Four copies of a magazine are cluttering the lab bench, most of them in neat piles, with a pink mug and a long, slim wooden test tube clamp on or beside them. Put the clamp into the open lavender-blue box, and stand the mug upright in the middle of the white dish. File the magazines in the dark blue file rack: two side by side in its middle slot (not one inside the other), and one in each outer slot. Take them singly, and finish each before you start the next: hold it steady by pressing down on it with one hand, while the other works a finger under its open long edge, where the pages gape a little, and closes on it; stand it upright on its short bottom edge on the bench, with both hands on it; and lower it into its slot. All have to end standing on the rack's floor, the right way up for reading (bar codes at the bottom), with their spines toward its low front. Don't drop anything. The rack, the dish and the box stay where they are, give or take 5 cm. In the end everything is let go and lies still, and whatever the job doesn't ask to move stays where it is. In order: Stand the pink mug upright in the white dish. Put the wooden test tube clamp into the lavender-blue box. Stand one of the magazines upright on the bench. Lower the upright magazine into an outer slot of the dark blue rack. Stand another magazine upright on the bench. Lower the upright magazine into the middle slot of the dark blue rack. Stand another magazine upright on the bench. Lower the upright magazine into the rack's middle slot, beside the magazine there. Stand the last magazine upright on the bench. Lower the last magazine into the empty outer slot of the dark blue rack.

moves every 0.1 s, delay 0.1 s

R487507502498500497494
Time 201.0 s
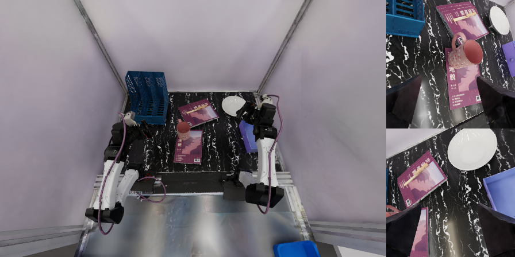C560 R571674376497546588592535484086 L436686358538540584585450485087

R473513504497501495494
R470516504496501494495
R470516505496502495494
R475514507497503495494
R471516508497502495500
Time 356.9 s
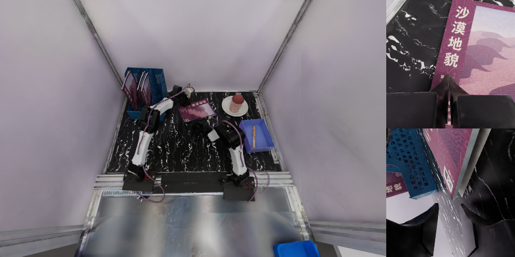C560 R486738397447544572526590464032 L492734444565558549560502420000

R527502518499507500500 L502535504
R529502519499507500500 L501533503
R528502518499507500500 L500533501
R527502516499507500500 L500531500
R526502515499507500500 L500531500
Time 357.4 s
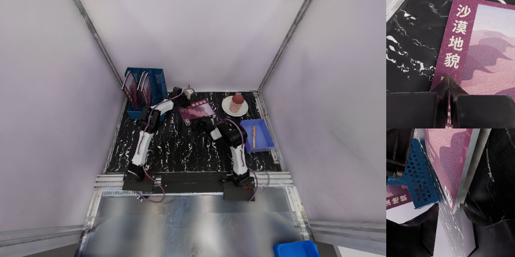C560 R494738404453544576523590462032 L492736445566556551560503420000

R527502515499507500500 L500530500
R529502515499507500500 L500529500497499501500
R530502515499507500500 L499522499
R521502514500505500500 L499514499
R511502512 L497514500
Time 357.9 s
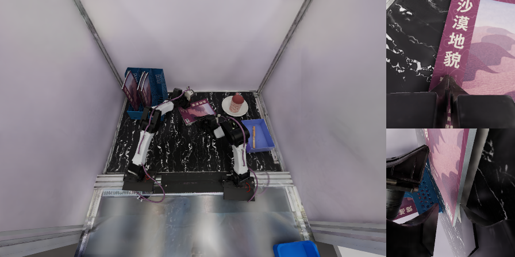C560 R503738409460544580520590460032 L492740445566556550560501420000

R501501511 L498514499
R498498512501500501500 L497514499498499502500
R497497512502500501500 L496513499498499503500
R497498512 L496513498498499503500
R497498512502500501500 L496513498498499503500
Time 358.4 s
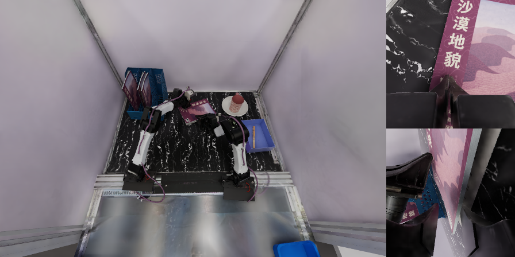C560 R504738413460543581519590461032 L493740446567555550560501420000

R497496513 L496513498498499503500
R498494509504501504500 L496513498498499503500
R499492506505501508500 L496513498497499503500
R501496502505501508487 L495513498497499503500
R502499499503501507487 L495513497497499503500
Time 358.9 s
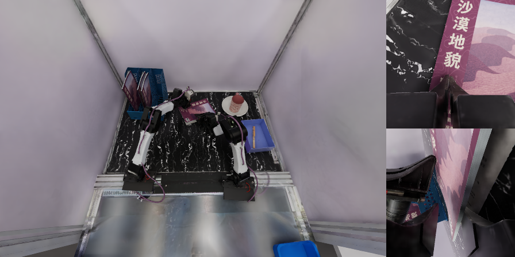C560 R502738416460540583516592464031 L493740446567554551560501420000

R503503496502501506489 L496513497497499503500
R505505494501500505500 L496513497497499503500
R504505493500500504480 L496513497497499503500
R504505494499500502481 L496513497497499503500
R504503495499500502489 L496513497497499503500
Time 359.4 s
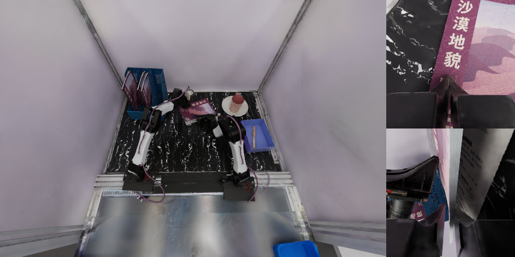C560 R502738416459535584510593466008 L493740446567554551560501420000

R504501496 L496513497497499503500
R504501495 L496513497497499503500
R504501495 L496513497497499503500
R504502495 L496513497497499503500
R503503496 L495513497497499504500
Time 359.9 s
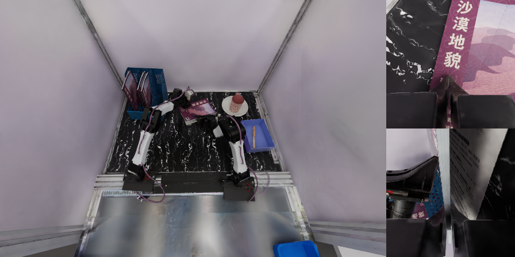C560 R503738416459535584508593465004 L493740446568554550559501419000

R502502497 L495513497497498504500
R501502498 L494513498497498504500
R501502498 L493512498497498504500
R501503498 L493512498497498504500
R501502498 L494512498497498504500
R500502498 L494513498497498504500
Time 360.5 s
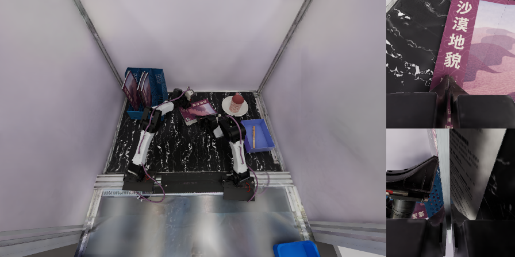C560 R503738416459534585508594466004 L494740446568554549558501419000

R500502499 L494512498497498504500
R500502499 L494513498497498504500
R500502499 L494512498497498504500
R500502499 L494512498497498504500
L494512498497498504500
L494512498497498504500
L494512498497498504500
L494512498497498504500
L494512498497498504500
L490498493497500504500
L487485488497503503500
L485473484496505503500
R499495498504497497497 L477464477497509502514
R498487498509494495497 L469455472497512501507
R498480498513492493497 L465445468499515499507
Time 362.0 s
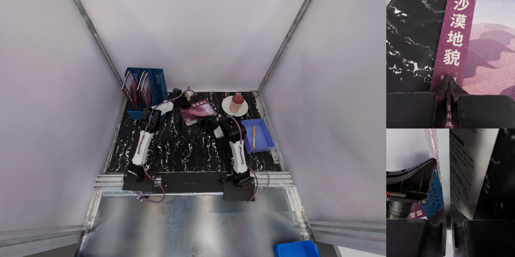C560 R504740414458536583510593465004 L491739443569556546555501417006

R496473498517490492497 L467439467501516497500
R495467499520489491497 L473433466504516496505
R493469500518491493497 L489434474506514495505
R492465499519491493497 L491431474508514495500
R492468501516493495497 L499438482508512494500
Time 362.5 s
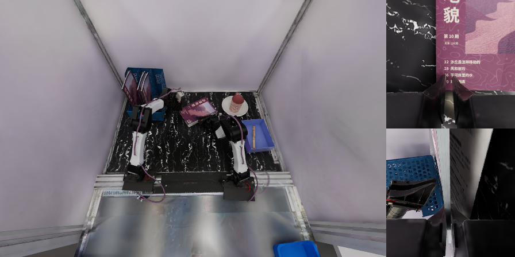C560 R505738413453531582519595475004 L476735434570562536548496413010

R492464499518491495497 L493440474506512495508
R491460498520490494497 L488437470506512495508
R491456496523488493497 L480435464506512495505
R491458498520491495497 L486436473507511494508
R491455496521490496497 L488435471508511493508
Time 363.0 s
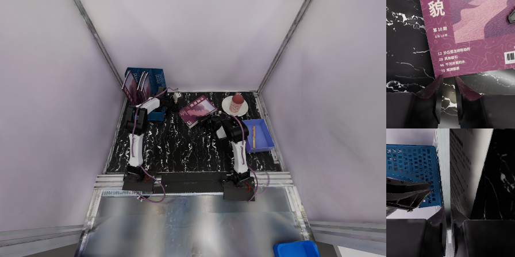C560 R504735411447527580528595487004 L470729425572563528541495409019

R491452494523490496497 L490438467507512492506
R491447492525489495497 L486441458505513492500
R490444491527489495497 L486438454505513492507
R489441490529488495497 L485436454507513491507
R490441490529488496497 L486438451506512490506
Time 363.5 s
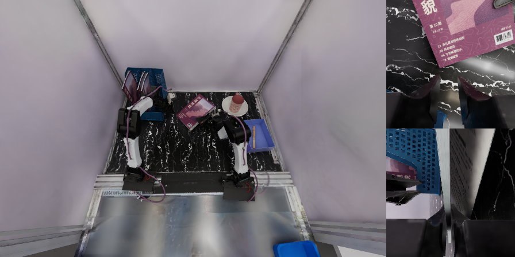C560 R503731405439523576536593502004 L462720415575562523533495406029

R490441491530489497497 L489440449506512489509
R491440492531489498497 L491443447506512489508
R492439493532490498497 L492445446506512489506
R492441493532490498497 L493446445506511488509
R493442492532490498497 L495447444506511487508
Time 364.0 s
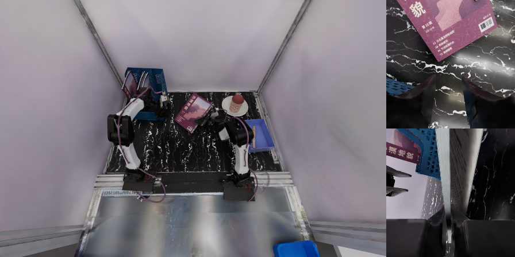C560 R501726399429517568542588522004 L455710400579559518526495403041

R493443492531490498497 L496448443506510486506
R494446491531491498497 L498449443506509485509
R494447491530491498497 L499450442506509485508
R494449491530491498497 L500451441506508484506
R495453496526493500497 L504458454506507486500
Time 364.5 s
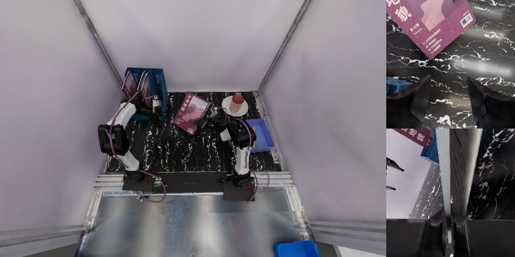C560 R500721393420510560542580543004 L450701384584552514519496402057

R495453495527493500497 L504459453506506486509
R494453493529492499497 L502459452507505486508
R495454492528492499497 L501461452506503487506
R494452489531490498497 L503463462506503488500
R493452486533488497497 L508467474505503489500
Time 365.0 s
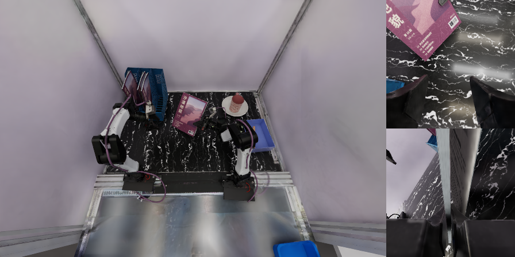C560 R499718388414506551540570559004 L447695371587547514516498401065

R492455482534487495497 L510473483504503490500
R492457480534486494497 L510477486503502491500
R492461480534485494497 L510477487503502491500
R491466479532485493497 L509477487503502491500
R491473478531485493497 L508478489503502492500
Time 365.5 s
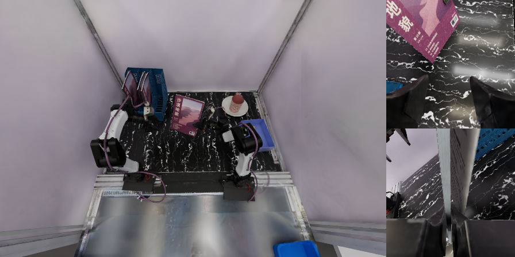C560 R498710381407501536532547582004 L447693368589544514515500401065

R491477477530485492497 L507482492502501494500
R490480477531485493497 L505488496501501495500
R488481477531485493497 L503494500
R489495480527488495497 L501498502
R490508484522490496497 L500500503
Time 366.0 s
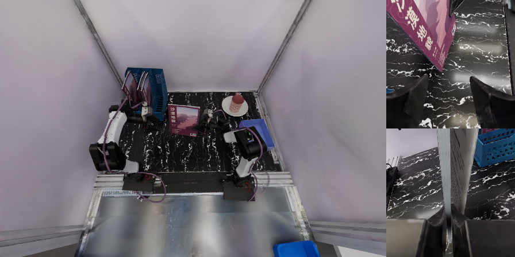C560 R496707373402503518518519597004 L449688365592537513514501401065

R492517492516494498497 L499501503
R493518499513497500497 L499501503
R493516504511499502497 L499501502
R493506505510500503497 L499501502
R492499505510500503497 L499501502
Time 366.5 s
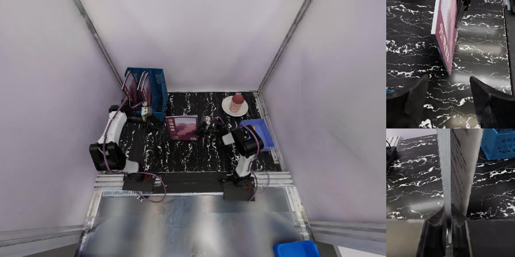C560 R496718368401506512512509599004 L449687365592537513514501401065

R492494506509500503497 L499501502
R493496505508500503497
R493500505505500502497
R493501504505500502497
R494501504504500502497
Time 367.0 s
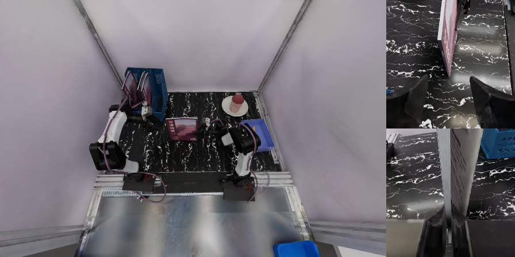C560 R496720369401505512512506599004 L449687365592537513514501401065

R494504503503500502497
R494503503
R494502502
R495502502
R495501502
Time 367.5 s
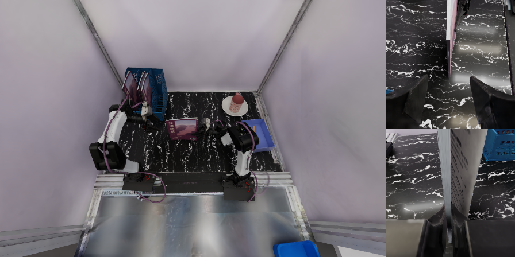C560 R495720369401503511511503599004 L449687365592537513514501401065

R495501502
R495501502
R495501502
R495501501
R496501501
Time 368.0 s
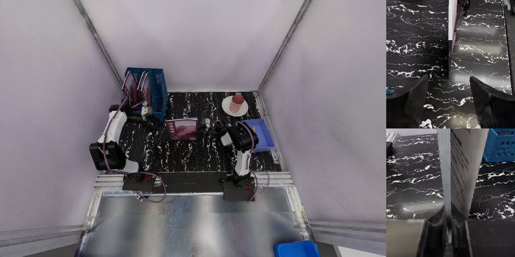C560 R495721369401503511511502599004 L449687365592537513514501401065

R497500502
R499500503
R499500503
R499500503
R500500502
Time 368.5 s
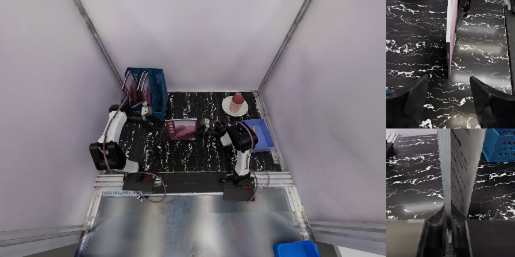C560 R494721369401503511511503599004 L449687365592537513514501401065

hold
hold
hold
R500501501 L513504507501499500495
R500502500 L525508514502499500495
R500502501 L527510516
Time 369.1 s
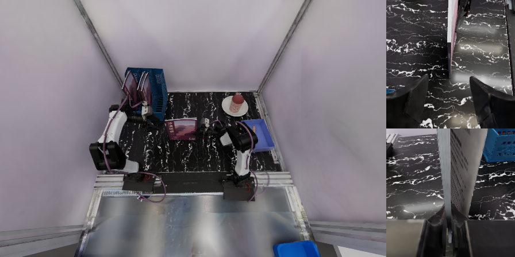C560 R494721369401503511511503599004 L450688367592538513514501401063

R501502500 L529511512501498500490
L525508511501497499491
L525508507501497499493
L522506504501498499488
L517505503502498499488
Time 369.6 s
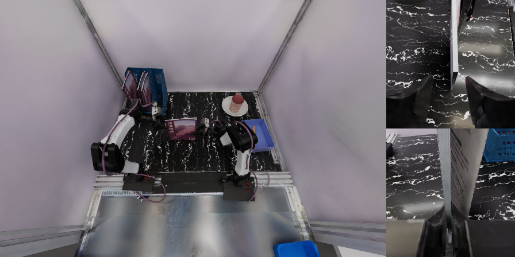C560 R494721369401503511511503599004 L460693369592538512513501401050

L513505501501498499491
L511505499
L511504498501500500500
L510504498
L510504498
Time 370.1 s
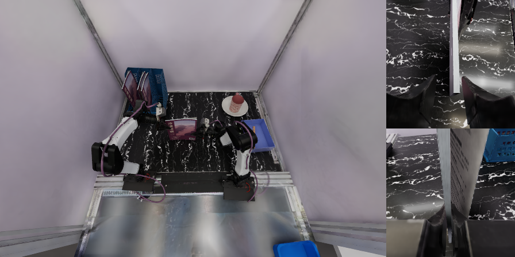C560 R494721369401503511511503599004 L465695369592539512513500401040

L509505498
L507505498
L504502498
L503501499
L502500498
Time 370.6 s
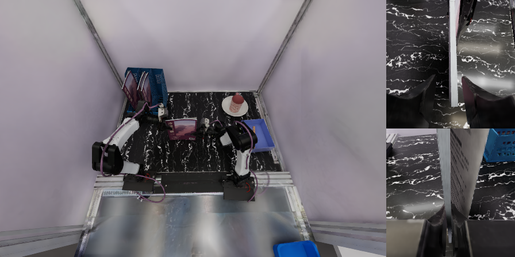C560 R494721369401503511511503599004 L467696369591539512513500401040

L502500498501500499461
L502501497501500499461
L502500498501500499475
hold
hold
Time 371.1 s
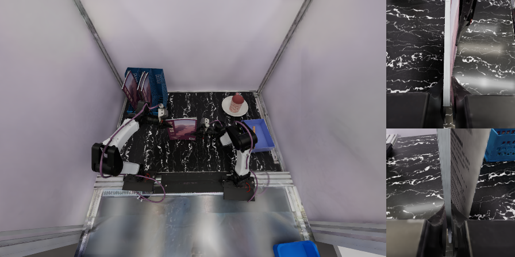C560 R494721369401503511512504599004 L467696369591538512513501401005

hold
hold
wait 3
R500501500500500499520
R500501500500500499520
R500501500500500499518
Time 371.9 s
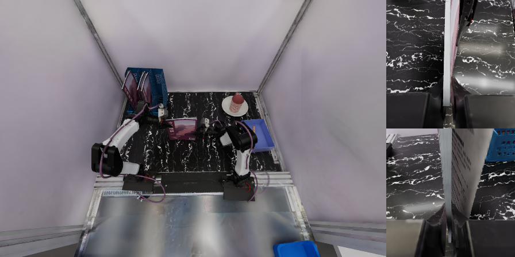C560 R494722369401503511512504599014 L467696369591538513513501401005

R499497501
R499495502
R499494502
R499494502
R514493497501498501500
R528491493501497501500
R528491491501496501500
